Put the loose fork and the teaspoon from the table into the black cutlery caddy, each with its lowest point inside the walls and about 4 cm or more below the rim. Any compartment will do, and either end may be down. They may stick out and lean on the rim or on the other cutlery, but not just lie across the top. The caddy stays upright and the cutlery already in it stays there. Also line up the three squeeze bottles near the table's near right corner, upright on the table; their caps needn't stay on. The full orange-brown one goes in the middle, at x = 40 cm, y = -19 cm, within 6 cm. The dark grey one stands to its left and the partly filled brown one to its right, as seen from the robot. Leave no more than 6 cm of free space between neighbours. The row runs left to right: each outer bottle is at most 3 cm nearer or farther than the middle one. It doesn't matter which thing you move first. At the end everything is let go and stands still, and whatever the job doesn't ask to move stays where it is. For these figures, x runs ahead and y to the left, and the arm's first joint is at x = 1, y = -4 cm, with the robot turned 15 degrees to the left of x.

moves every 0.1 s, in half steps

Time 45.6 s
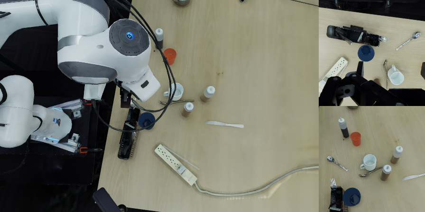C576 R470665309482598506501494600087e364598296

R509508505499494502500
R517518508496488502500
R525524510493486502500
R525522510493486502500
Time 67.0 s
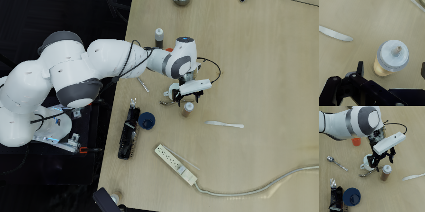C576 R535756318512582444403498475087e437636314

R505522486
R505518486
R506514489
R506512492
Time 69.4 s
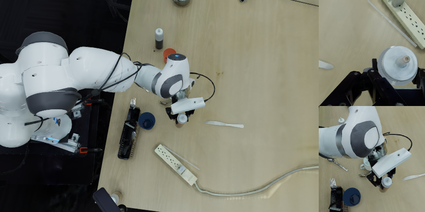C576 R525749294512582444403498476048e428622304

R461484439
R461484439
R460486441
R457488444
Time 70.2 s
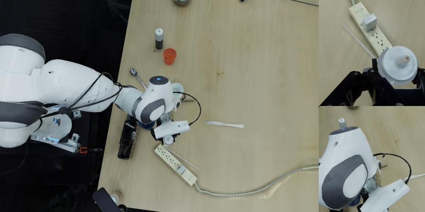C576 R509745272512582444403498476048e416612296

R453494446
R452496448
R451496449
R448498450
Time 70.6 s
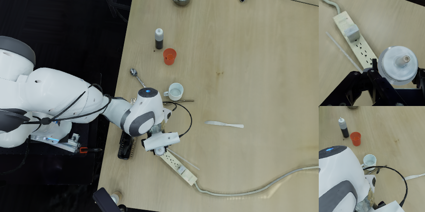C576 R498745259512582444403498476048e410608292

R448498450500498497490
R448500450
R447502451
R446504456
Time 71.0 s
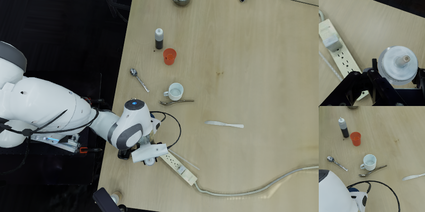C576 R487746248513582444403498475048e405606289

R447504457
R445504457
R445506457
R443508459
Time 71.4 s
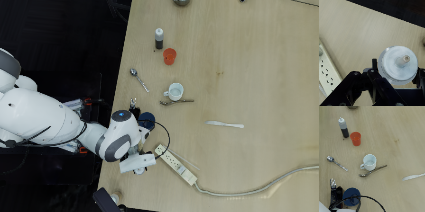C576 R476748239513582444403498475048e401604286

R443510459
R442510460
R444510462
R444512462
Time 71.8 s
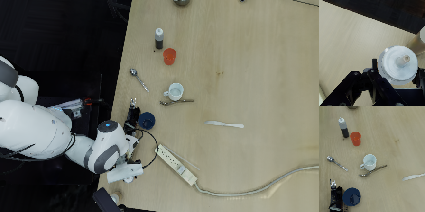C576 R464751230513582444403498475048e399604283

R445514463
R467508480
R474514485
R477518484
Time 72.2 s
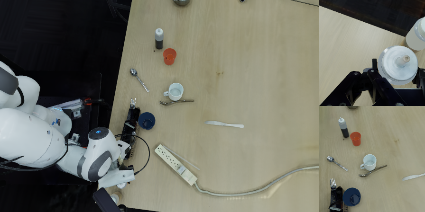C576 R457753225513582444403498475048e398604281

R467524477
R483512487
R496512495
R496518499
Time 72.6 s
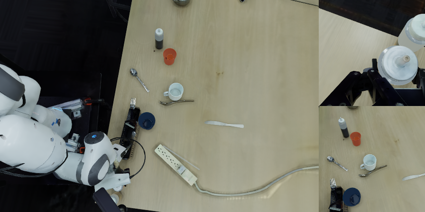C576 R453757222513582444403498475048e401606279

R492522497
R495516496
R497510498
R494512498
